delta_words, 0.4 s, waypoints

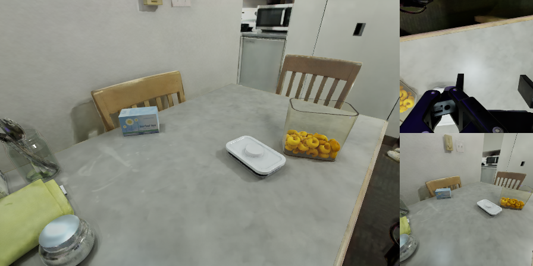R 258 81 222, -20 97 -10, -78 -22 -59, 70. Camera 376, -1 53 85, 100 2 0

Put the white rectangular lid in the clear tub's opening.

R left 46 down 63 away 89 tipnear 2 cw 37 tipright 6 open 1
